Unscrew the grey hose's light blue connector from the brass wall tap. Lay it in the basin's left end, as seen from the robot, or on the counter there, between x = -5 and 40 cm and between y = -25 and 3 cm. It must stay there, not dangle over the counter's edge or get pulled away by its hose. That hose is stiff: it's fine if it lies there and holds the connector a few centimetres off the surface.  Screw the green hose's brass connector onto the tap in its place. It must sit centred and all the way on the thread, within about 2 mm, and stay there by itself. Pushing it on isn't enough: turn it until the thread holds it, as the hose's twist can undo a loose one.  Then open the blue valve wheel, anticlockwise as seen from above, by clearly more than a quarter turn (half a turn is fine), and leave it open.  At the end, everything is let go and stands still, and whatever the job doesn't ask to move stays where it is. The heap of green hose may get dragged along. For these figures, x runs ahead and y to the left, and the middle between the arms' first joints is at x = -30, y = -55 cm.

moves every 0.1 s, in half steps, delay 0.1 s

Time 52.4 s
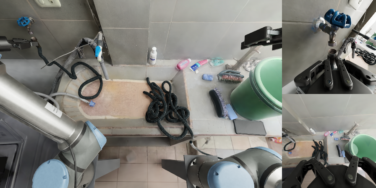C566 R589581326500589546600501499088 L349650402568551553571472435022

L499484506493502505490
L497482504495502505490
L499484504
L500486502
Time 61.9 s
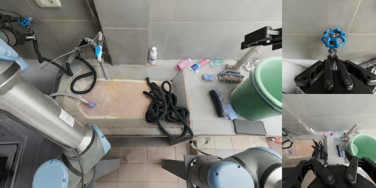C566 R589581326500589546600501499088 L348642404490565576599505509022

L500502500499484506490
L500502500501484508490
L500502498501484508490
L500502500501484508490
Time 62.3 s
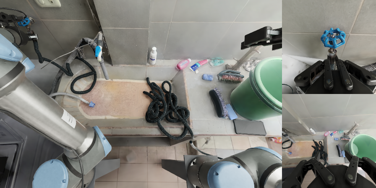C566 R589581326500589546600501499088 L348642404479564574598510519022

L500502500499484506490
L500502500499484506490
L500502500499486506490
L498502500501486506490
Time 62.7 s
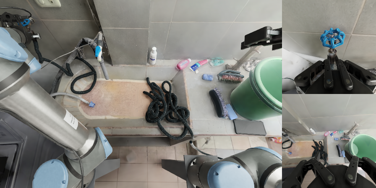C566 R589581326500589546600501499088 L348642404470563571595514528022

L498502500501484506490
L498502500501486506490
L498502500499486506490
L498502500499492504490
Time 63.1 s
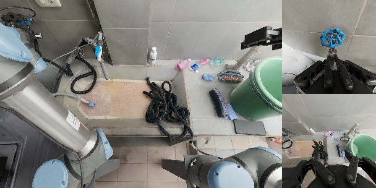C566 R589581326500589546600501499088 L348642404462562569592517536022

hold
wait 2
L498502500500498502490
L500502500500496502490
L498502500499492504490
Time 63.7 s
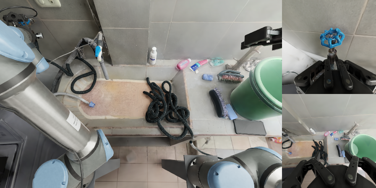C566 R589581326500589546600501499088 L348642404459561568591519538022

L498502500501490504490
L498502500501488506490
L498502500501486506490
L498502500499484506490
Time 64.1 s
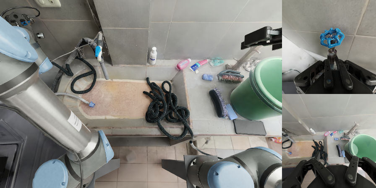C566 R589581326500589546600501499088 L347642404453559565587521544022

L498502500499482506490
L498502500499482508490
L498502500501482508490
L498502500501482508490
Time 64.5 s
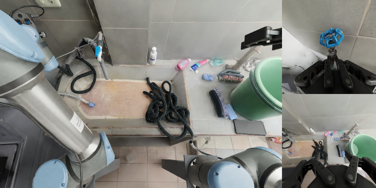C566 R589581326500589546600501499088 L347642404443557559581525553022

L498502500501482508490
L498502500499482508490
L498502500499482508490
L498502500499482506490
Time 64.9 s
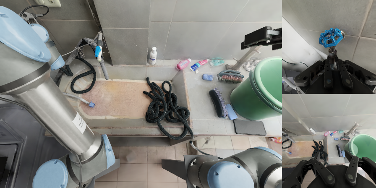C566 R589581326500589546600501499088 L347642404434554553573529562022

L498502500501482508490
L498502500499490504490
hold
hold
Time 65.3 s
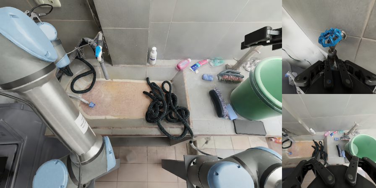C566 R589581326500589546600501499088 L347642404429552548568531567022

hold
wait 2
L500502498
L500502498500500500514
hold
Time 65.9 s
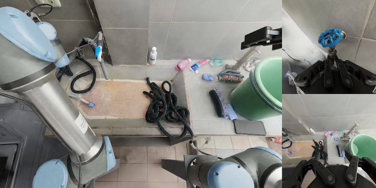C566 R589581326500589546600501499088 L347642404429552548568531567022

hold
L498500498500498500496
L498500498500498500490
L500500500500500500491
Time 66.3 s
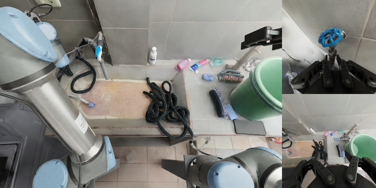C566 R589581326500589546600501499088 L347643403429552548567530567025

hold
hold
hold
hold
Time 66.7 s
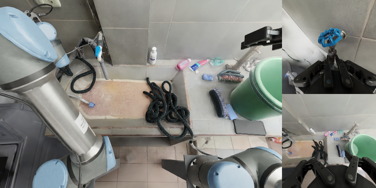C566 R589581326500589546600501499088 L347642404429552548568531567026

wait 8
L500496500501514494540
L502494500500528488540
L502488498500538486540
L504488499500538486540
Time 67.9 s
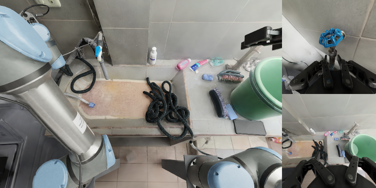C566 R589581326500589546600501499088 L347642404440556557578526557053

L502486498500538484534
L502486498498540484521
L504482501498540484508
L504480503500540486500
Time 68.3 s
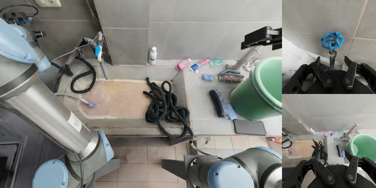C566 R589581326500589546600501499088 L348640404462561569592518535087

L503474508500536486500
L502468512502532486500
L502472512499524490500
L502472512501524490500
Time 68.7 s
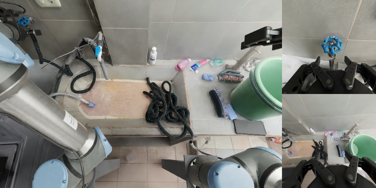C566 R589581326500589546600501499088 L348635405483564575598509515087

L500470512499526490500
L500470512501526490500
L500470512501526492486
L502470514501526490486
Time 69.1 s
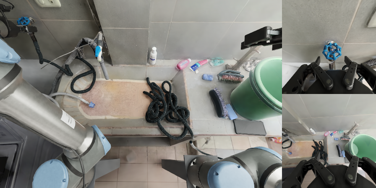C566 R589581326500589546600501499088 L349631407498564577600503499086

L500470514499526490488
L502472514499518492500
L500472516501510496500
L500476516
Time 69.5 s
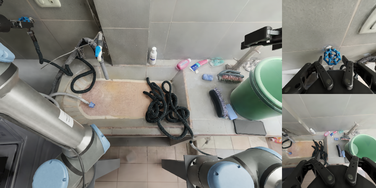C566 R589581326500589546600501499088 L349626410511564576599498487074

L501486510
L503496505
hold
hold
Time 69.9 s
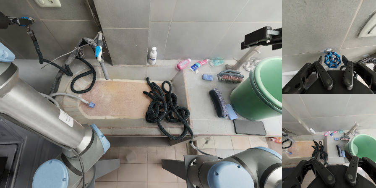C566 R589581326500589546600501499088 L349624411512564576599498486074

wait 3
L500500500500502500485
L500500500500502500485
L500500500500500500486
hold
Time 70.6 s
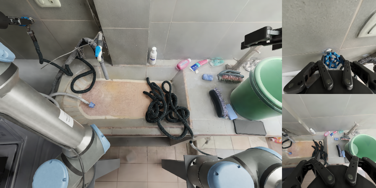C566 R589581326500589546600501499088 L349624411512564576599498486059

hold
hold
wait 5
L500500500498496500500
L500500500498492500500
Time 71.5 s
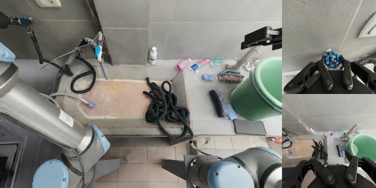C566 R589581326500589546600501499088 L349624411512564576599498487059

L500500500500488500500
L500498500500486500500
L498498500500484500500
L498498500500480500500
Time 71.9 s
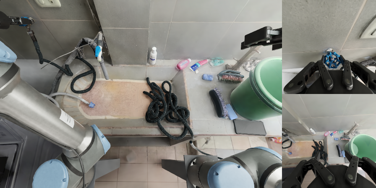C566 R589581326500589546600501499088 L348624411505565576600497495059

L498498500500478500500
L498498500500474498500
L498498500498472498500
L496498499500468498500
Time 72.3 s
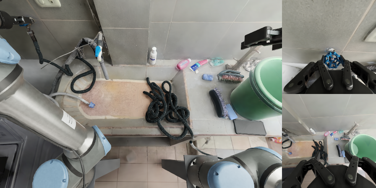C566 R589581326500589546600501499088 L348624411494565576599496511059

L496498499500468500500
L496496499500468500500
L498496500498468500500
L496496497498468500500
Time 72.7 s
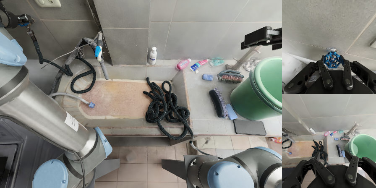C566 R589581326500589546600501499088 L347624411479565573595496530059

L496496497500468500500
L496496497500468500500
L496496499500468500500
L496498499500468500500
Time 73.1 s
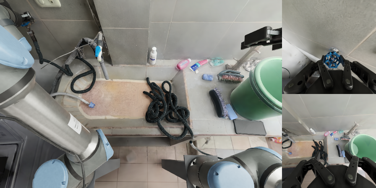C566 R589581326500589546600501499088 L347624410465566567587496549059

L496496499500468500500
L496496499500468498500
L496498499500468498500
L496498499500468500500
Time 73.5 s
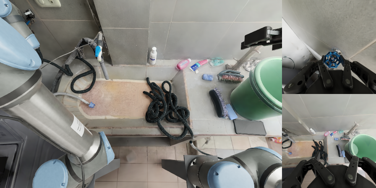C566 R589581326500589546600501499088 L347624410453567558575496565059

L496498499500468500500
L496498499500468500500
L496498499500468498500
L496498499500480500500
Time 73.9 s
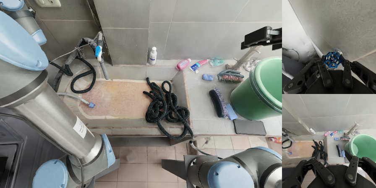C566 R589581326500589546600501499088 L347624410443567547561496579059

L498498500500492500500
hold
hold
hold
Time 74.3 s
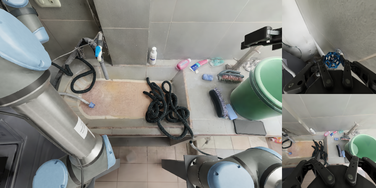C566 R589581326500589546600501499088 L346624410441567545558496581059

L498498500500500500517
L498498500500500500517
L498498500500500500516
hold
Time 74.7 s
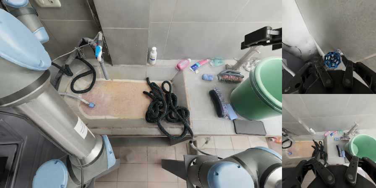C566 R589581326500589546600501499088 L347624410441567545558496581076

hold
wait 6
L502500502502516500500
L503500505502532502500
L504500503502546502500
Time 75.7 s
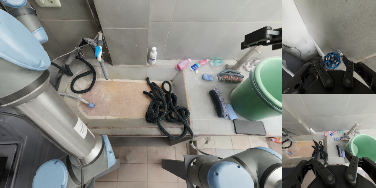C566 R589581326500589546600501499088 L346624410445567551565495576076

L506502503500546502500
L504502501500546500500
L506502503502544502500
L504502501502544502500
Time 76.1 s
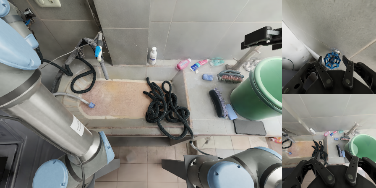C566 R589581326500589546600501499088 L347624411462566565584496554076

L506502501502544502500
L504502501500546500500
L506504501500546500500
L506502501502546502500
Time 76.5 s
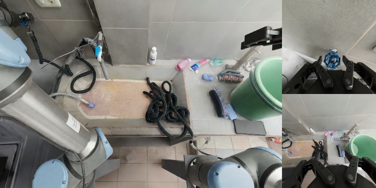C566 R589581326500589546600501499087 L348623411484565574597496524076

L506502501502544502500
L504504501502544502500
L504504501500546500500
L504504501500546500500
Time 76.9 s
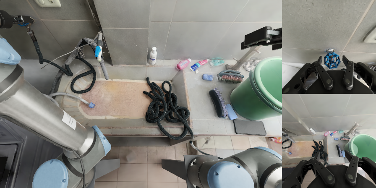C566 R589581326500589546600501499087 L349623411502564577600497499076

L504504501500546500500
L504504499502544502500
L504504499502546502500
L506504499502544502500
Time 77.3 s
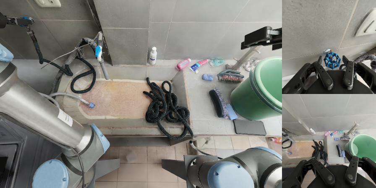C566 R589581326500589546600501499087 L349623411526564572594499467076

L504504499502546500500
L504504499502538500500
L502502498500532500500
L502504500500522502500
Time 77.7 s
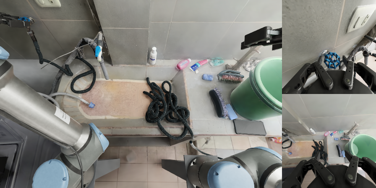C566 R589581326500589546600501499087 L350623411541563566585499448076

L500504500500520500500
L500504500500510500500
hold
L500504500
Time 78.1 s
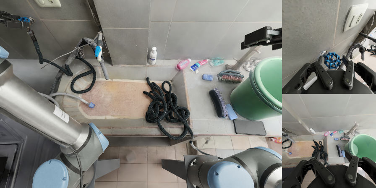C566 R589581326500589546600501499087 L350623411546564562581500441076

L502504500
L502504500
L502504500
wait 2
L502502500500500500483
L500502500500500500483
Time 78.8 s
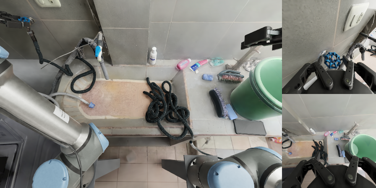C566 R589581326500589546600501499087 L350624411546564562581500441075

L500500500500500500484
hold
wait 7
L500500500500496500500
L500500500500492500500
